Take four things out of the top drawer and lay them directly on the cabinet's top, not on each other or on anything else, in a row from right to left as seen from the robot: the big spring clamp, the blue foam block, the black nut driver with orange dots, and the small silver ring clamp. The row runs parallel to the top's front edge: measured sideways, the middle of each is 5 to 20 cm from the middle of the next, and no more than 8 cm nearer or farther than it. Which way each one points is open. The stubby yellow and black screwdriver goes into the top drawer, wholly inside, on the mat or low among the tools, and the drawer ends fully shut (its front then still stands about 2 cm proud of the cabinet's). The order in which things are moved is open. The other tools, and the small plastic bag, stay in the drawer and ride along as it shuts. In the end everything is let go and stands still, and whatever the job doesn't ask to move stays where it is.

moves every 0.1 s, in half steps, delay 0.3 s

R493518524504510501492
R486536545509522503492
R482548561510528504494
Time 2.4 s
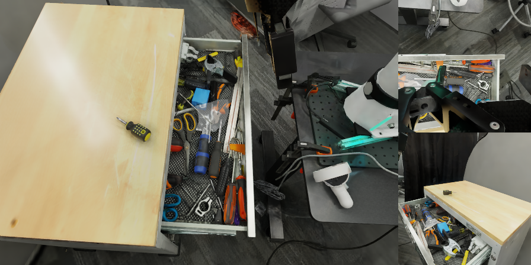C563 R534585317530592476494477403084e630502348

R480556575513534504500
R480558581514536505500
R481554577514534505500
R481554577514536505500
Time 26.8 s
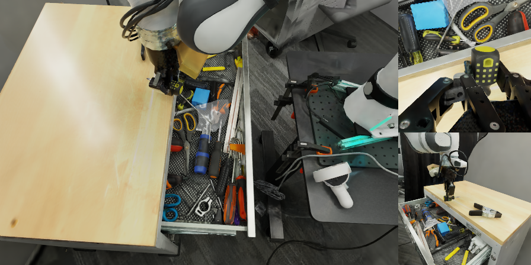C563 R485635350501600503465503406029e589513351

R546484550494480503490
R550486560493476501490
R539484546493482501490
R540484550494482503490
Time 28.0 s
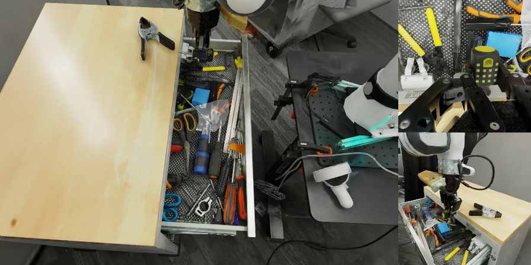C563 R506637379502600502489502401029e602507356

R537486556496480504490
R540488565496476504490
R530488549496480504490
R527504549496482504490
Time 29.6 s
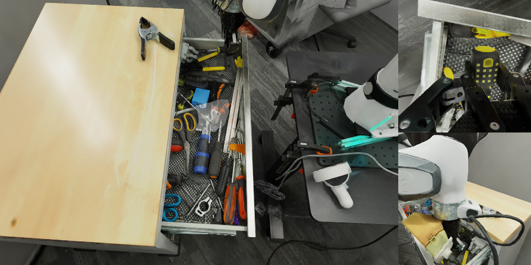C563 R526660402502600501511501401029e596511364

R472518506
R470516507
R470514507
R470516507
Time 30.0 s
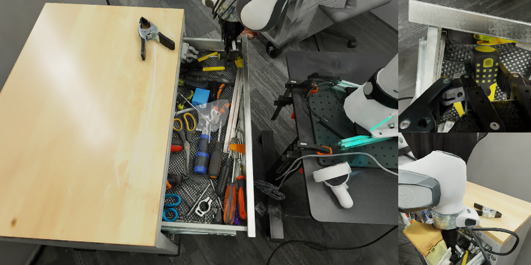C563 R526665402502600501511501401029e592513365

R472516509
R472516509
R472512509
R472510509
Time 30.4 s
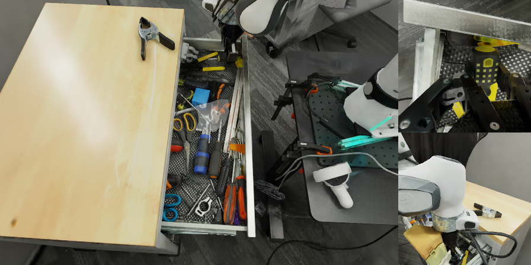C563 R526667402502600501511501401029e590514366

R472506509497498503514
R472502509497498503512
R472502509497498503512
R472500509497498503506
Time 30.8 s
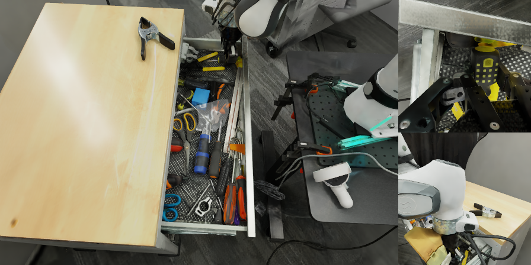C563 R526669402502600501511501401029e589515366

R475500509
R477502509
R486504506
R494504503
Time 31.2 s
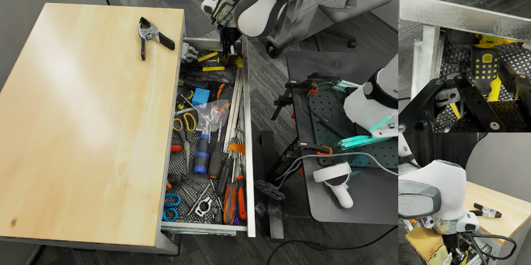C563 R524669402501600501511501401041e588516366

hold
R503498497
R503496497
R504496496
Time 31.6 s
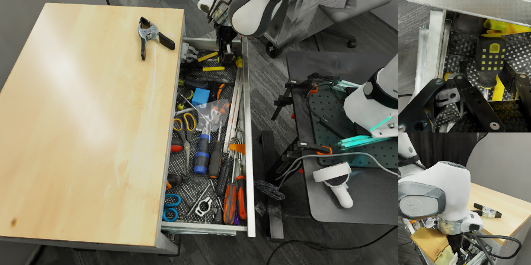C563 R522670403500600501512501401041e587517367

R506496497
R504496499
R503494497
R501494499
R501494499
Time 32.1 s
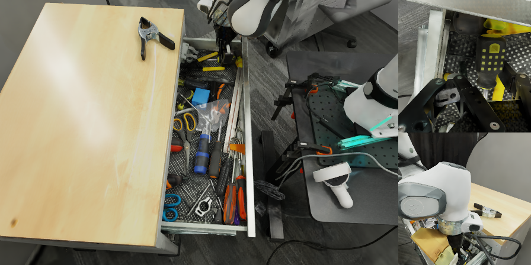C563 R522670403500600500512500401041e587517367

R501494499
R501494499
R501494499
R501496499
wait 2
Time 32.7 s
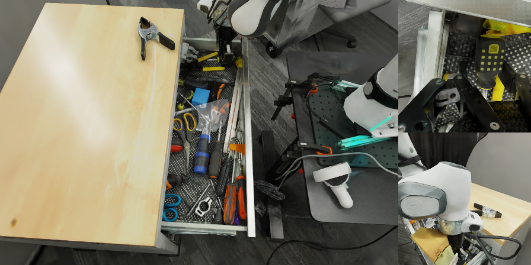C563 R522670403500600500512500401041e587517367

hold
R504502499
hold
hold
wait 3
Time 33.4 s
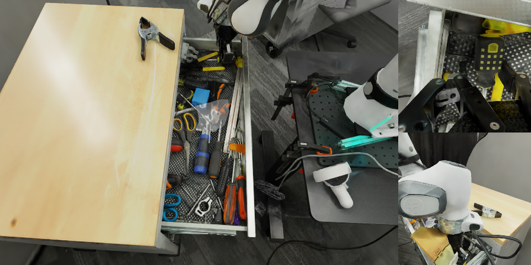C563 R522669403500600500512500401041e587516367

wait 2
R499460501
R499422501
R497400492500504500515
R496390482500510500515
R497416475501524499512
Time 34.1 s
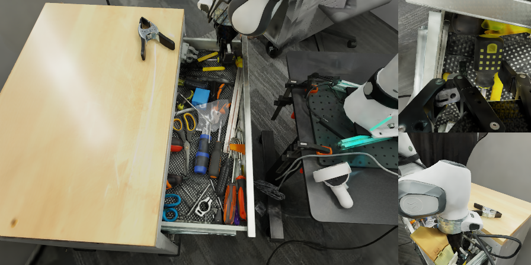C563 R522667403500600500512500401041e590515366

R498448473501538499500
R500478472503546497500
R497496472501552496500
R494504472501554496500
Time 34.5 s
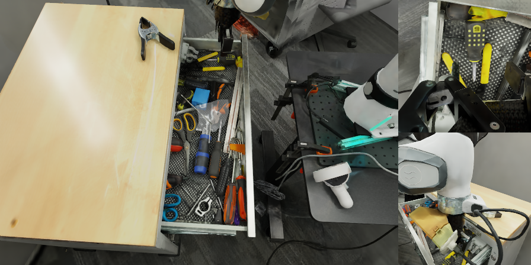C563 R520653400499600499505499400056e597510363

R490506470501554496500
R487506470501554496500
R485506469501556496500
R484506468501556496500
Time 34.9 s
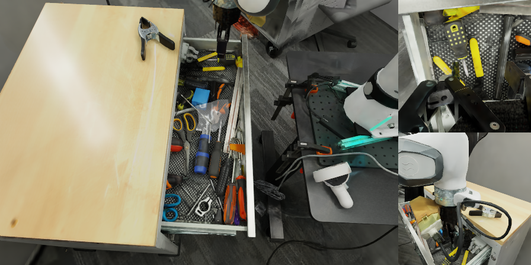C563 R519651395499600499476499403056e600509360

R484506468501556496500
R481506468501556496500
R481508468501556496500
R480508469500556497500
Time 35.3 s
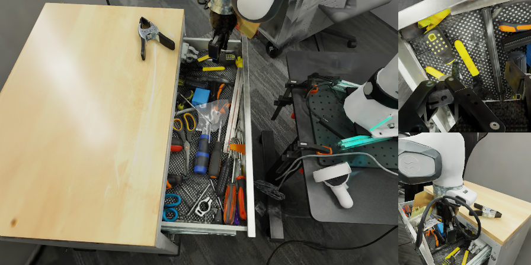C563 R517651390499600499454499411056e599509359

R480508469501556499500
R478510471501556499500
R477510469501556499500
R474510469501556499500
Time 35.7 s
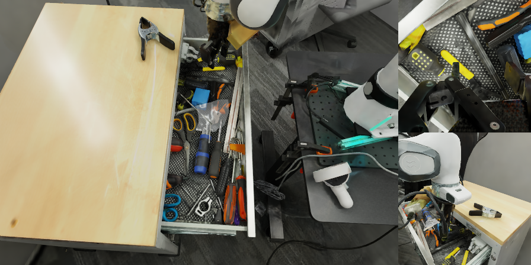C563 R515651384499600499429499430056e599509357

R471512469501558499500
R470512471501558499500
R469512469501558499500
R467514471501556499500
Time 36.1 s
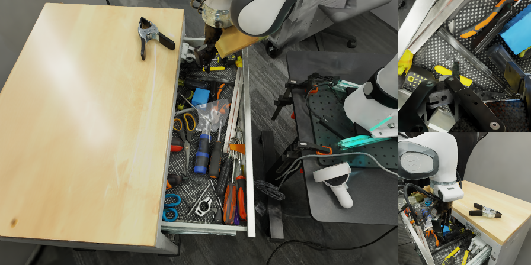C563 R513651378500600500412500452056e598509356

R466516469501556499500
R466520472501556499500
R466522472501558499500
R466526475501558499500
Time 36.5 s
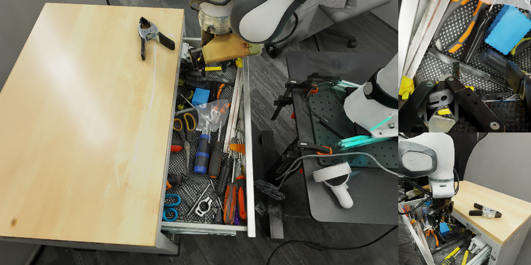C563 R512651373500600500403499475056e598509354

R464530476501558499500
R464540479501542499500
R464546482500528500500
R466548486501516501500
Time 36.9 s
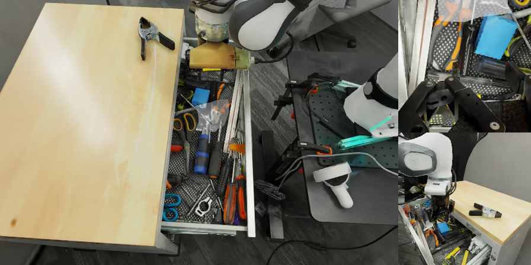C563 R509652367500600500400500506056e596510353

R466548489503510500500
R467544490503508500500
R467538490501506501500
R469536492501506501500
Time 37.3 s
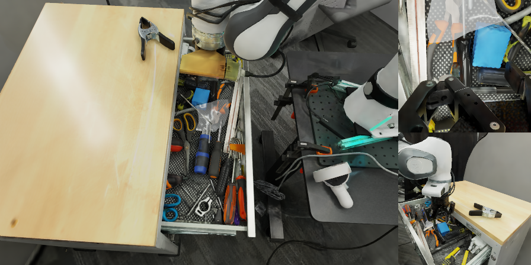C563 R508655364500600499401501516056e593511351

R470536490501506501500
R470536490501506501500
R473532490
R474526495
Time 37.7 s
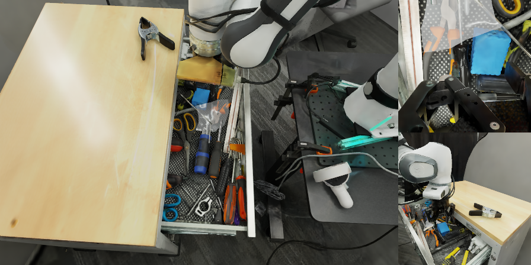C563 R507658363501600499402501517056e590513351

R476522496
R477520497
R477518497
R477520497
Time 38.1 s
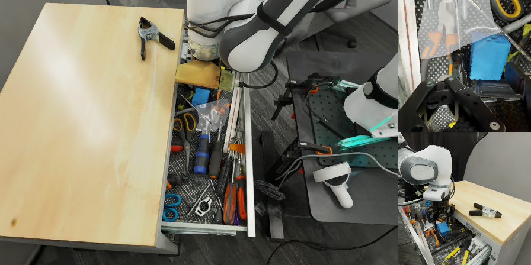C563 R506660362501600499402501518056e588514350

R482518499
R487516499
R492508500
hold
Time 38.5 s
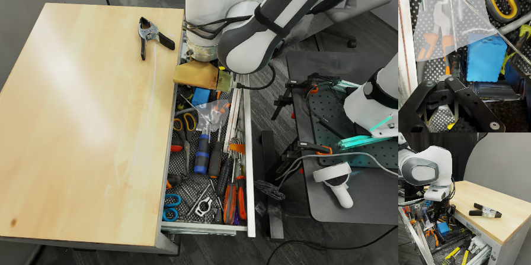C563 R504661362500600499402500519056e587514350

hold
R503494500
R506494500
R506496500
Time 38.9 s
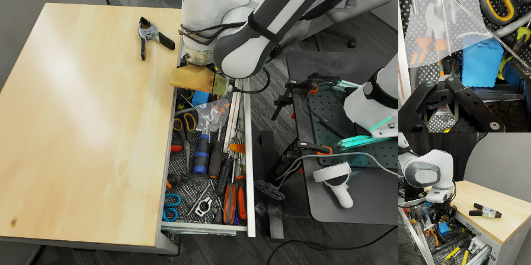C563 R503663362500600500402500520056e584516350

R506496500
R506496500
R506496500
R506496500
R506496500
R506496500
R506496500
R506496500
R504496501
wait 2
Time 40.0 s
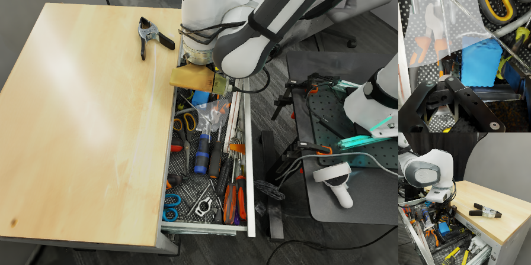C563 R503662362500600500402500520056e585516350

hold
hold
hold
R497510500501504499500
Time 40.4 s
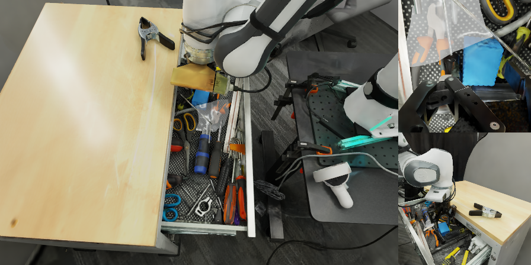C563 R503662362500600500402500520056e585515350

R496520499500508500500
R496520499500508500500
R493526499
R490530499
R487534499
R489536500
R489538500
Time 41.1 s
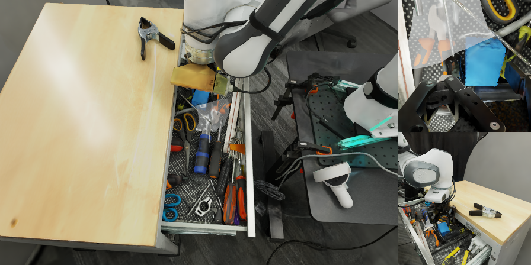C563 R504663362500600499403500522056e585515350

R490538499
R490532499
R489526497
R489524497
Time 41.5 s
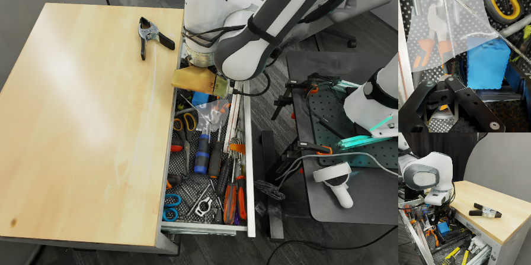C563 R504665362501600499403501523056e584516350

R489524497
R489524497
R491524497
R493524499
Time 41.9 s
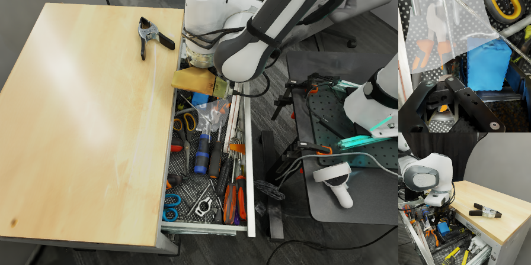C563 R504666362500600499403500524056e583517350

R493524499
R493524499
R493524499
R493524499
R493524499501498499482
R493524499501498499482
R494524497501498499485
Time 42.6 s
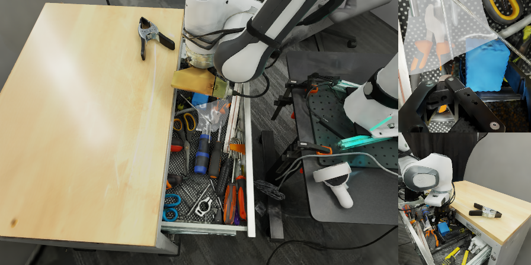C563 R504666362500600499403500524056e583517350

R496524499501500499494
R496520499
R496516499
R499514499
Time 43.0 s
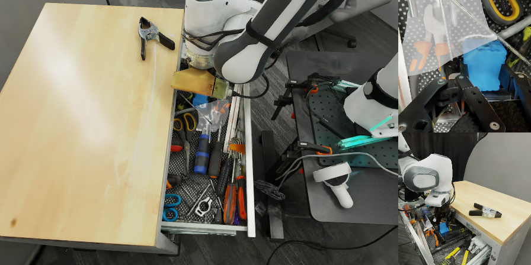C563 R503667362499600500403499523038e582517350

R499512499
R499512499
R499512499
R499512499
R499512499
R501512499
R501512499
R501512499
R501512499
R501512499
R501512499
R501512499
R501494499500500497462
R501476499500500497462
R501432499500500497464
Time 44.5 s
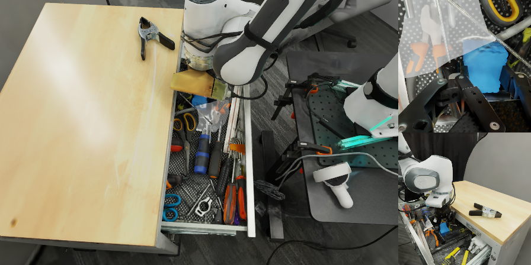C563 R503667362499600500403499523038e581518349

R501388499500500497464
R501348499501500499464
R506322500
R511358500
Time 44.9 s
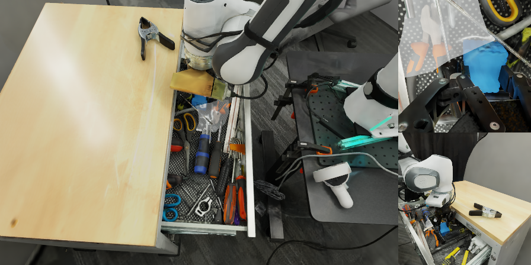C563 R503666362500600500403500523036e583517350

R510360501
R506364503
R479384502
R452402501503498497490
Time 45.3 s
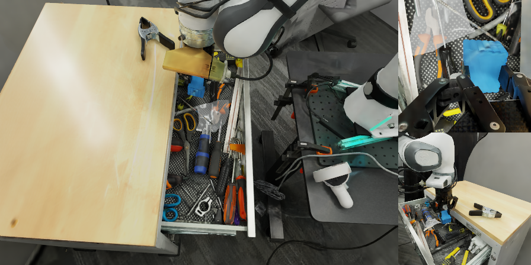C563 R500647361499600499403499523036e594511350

R434424502
R419452502503496494490
R410474504503496494490
R400490503503494494490
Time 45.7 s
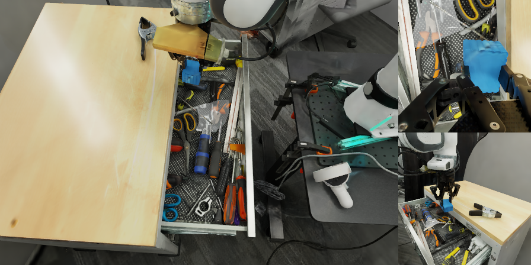C563 R496632360498600499403498522036e600508351

R418498501503496494490
R415500498500494494490
R414496497500494494490
R411492497500494494490
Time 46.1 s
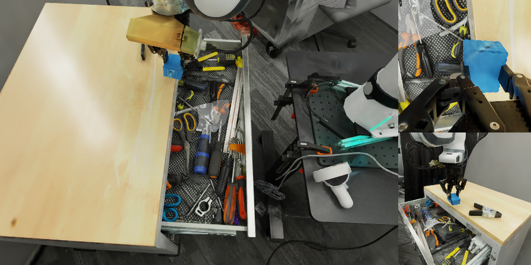C563 R484628361498600500402498521036e593511350

R419488497499494496490
R435500498499494496490
R452510501499496496490
R466514503499496496490
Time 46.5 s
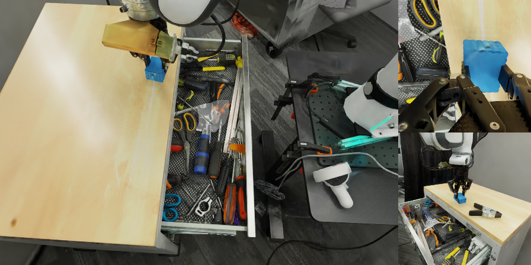C563 R473630360498600501402498520036e583517349

R475512503
R480502503
R484496502
R489494500
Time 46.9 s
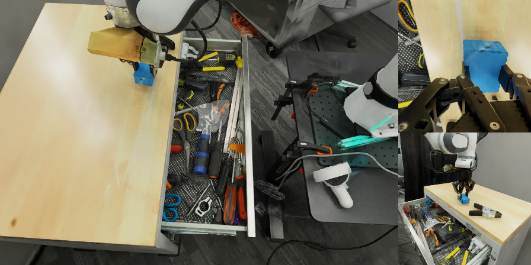C563 R466634360499600501402499519036e577522348

R493498501
R494500500
R494502500
R494502500
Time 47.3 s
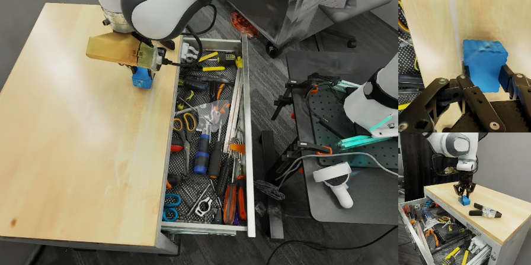C563 R465637360500600501402499519036e575524348

R494502500
R494502500499498499522
R494502500499498499522
R494502500499498499522
R493498501499498499516
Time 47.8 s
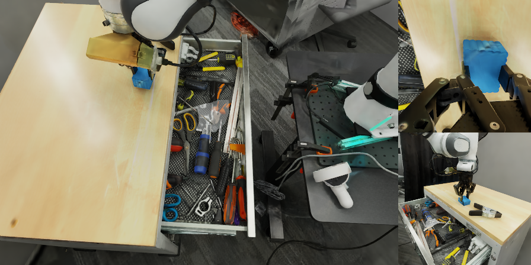C563 R465637360500600501402500519036e574524348

R492490503499498501507
R494484503
R499486501
R503490500
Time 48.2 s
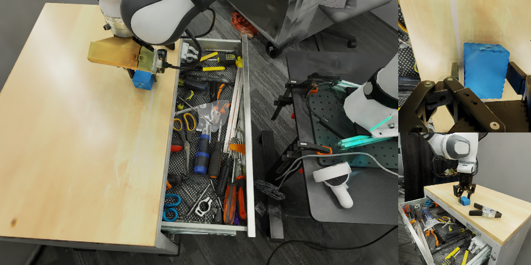C563 R464639360501600501402500518058e573525348

R506494497
R508496497
R508496497
R508496500
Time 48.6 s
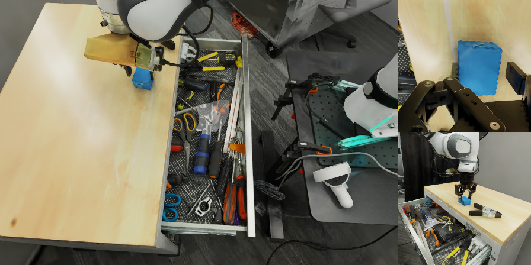C563 R463638360499600500402499518058e573525348

R508496500
R506494500
R506496500
R506498500
R504500501
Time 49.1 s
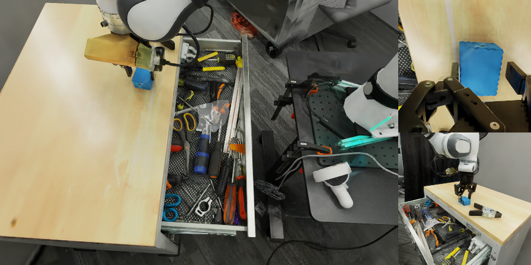C563 R463638360500600500402500517058e573525348

R504502501
R504502501
hold
hold
